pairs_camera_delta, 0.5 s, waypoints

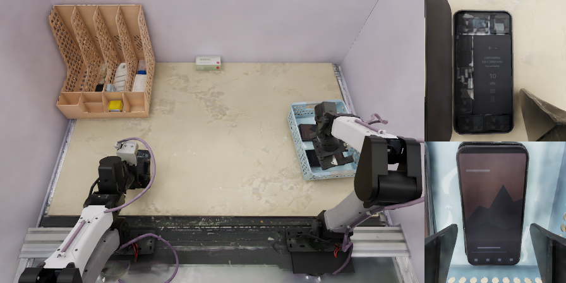R 400 53 921, 48 37 79, 12 87 -48, 88. L -270 111 894, 5 -35 94, 100 6 -3, 88. Camera 859, 1 -48 -88

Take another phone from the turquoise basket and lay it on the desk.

R: position x=-2 y=-1 z=+1 rotation rx=+0.1 ry=-0.6 rz=+0.1 grip=+1 | L: position x=+0 y=-14 z=-6 rotation rx=+2.5 ry=+0.1 rz=+0.0 grip=+1
